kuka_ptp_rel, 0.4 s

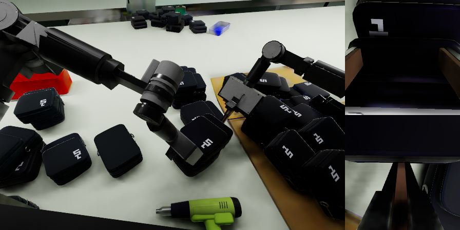R joints -7 78 10 -58 108 91 -92, 581 -144 111, -31 36 -88, 67 74 7, 0. L joints -23 98 12 -100 94 -61 -71, 428 -9 125, 32 -29 -90, 67 74 0, 61. Torso joints 474. Base. Head 6 47. Camera 132 8 612, 68 8 -73, 11 -99 0

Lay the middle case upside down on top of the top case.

R: PTP_REL {A1 0.43, A2 0.16, A3 1.41, A4 2.13, A5 1.87, A6 1.60, A7 -0.83}
L: PTP_REL {A1 -1.85, A2 -1.60, A3 -1.53, A4 -1.47, A5 0.58, A6 -0.10, A7 -0.27}
L: GRIP(60.9)
SET_base({forward 0.0, left 0.0, turn_left 0.08})
